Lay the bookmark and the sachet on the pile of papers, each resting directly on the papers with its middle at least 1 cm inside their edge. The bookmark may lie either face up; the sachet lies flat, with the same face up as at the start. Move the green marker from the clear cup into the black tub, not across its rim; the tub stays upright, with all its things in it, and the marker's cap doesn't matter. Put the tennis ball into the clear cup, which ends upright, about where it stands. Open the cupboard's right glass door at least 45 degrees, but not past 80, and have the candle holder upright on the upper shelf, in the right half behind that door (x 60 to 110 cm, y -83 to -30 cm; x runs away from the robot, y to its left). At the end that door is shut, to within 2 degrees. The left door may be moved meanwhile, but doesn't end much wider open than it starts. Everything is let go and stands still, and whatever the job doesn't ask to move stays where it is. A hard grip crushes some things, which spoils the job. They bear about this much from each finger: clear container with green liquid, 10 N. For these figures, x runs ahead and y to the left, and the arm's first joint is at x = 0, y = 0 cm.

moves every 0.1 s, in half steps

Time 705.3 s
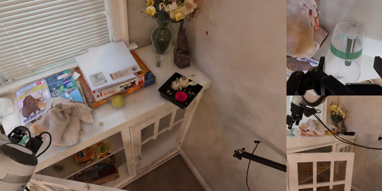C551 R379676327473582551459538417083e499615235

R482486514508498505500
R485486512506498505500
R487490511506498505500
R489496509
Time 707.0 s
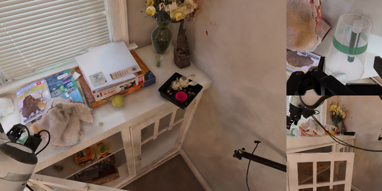C551 R376676330471579553460540418083e498619236

R489544525494500495500
R490534521494500495500
R492526517492500497500
R495520513492500497500
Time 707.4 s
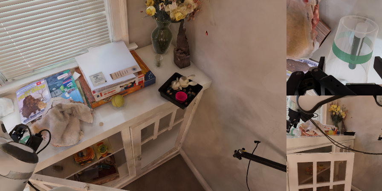C551 R374682334473580554461542418083e495627239

R497518512492500499500
R497520510492500499500
R497522510492500499500
R499524510492500499500
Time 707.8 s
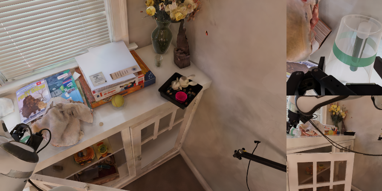C551 R373684335473580554461542418083e493631240

R499524510492500499500
R499524510492500499500
R499518506492500499500
R502512502492500499500
